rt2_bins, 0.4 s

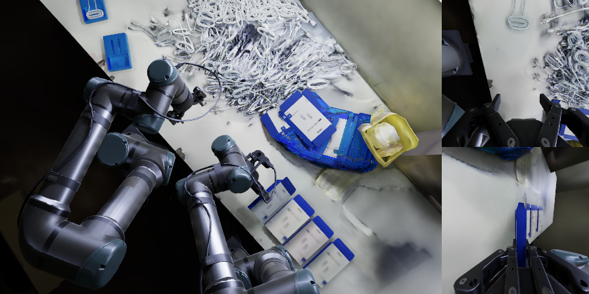R 277 -175 92, 1 -79 -62, 1 -62 79, 20. L 280 227 154, 0 -25 -97, 100 0 0, 88. Camera 241 30 1283, 3 3 -100, 74 -67 0

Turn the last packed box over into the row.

0 128 127 113 125 128 128 255 128 128 128 128 128 128 0
